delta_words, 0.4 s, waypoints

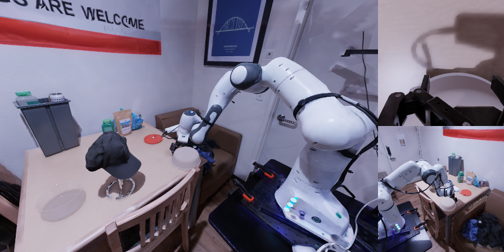R -50 596 849, -22 95 21, 71 1 70, 88. Camera 620, 2 42 91, 100 -6 0

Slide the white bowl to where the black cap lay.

R left 19 up 72 away 19 tipaway 0
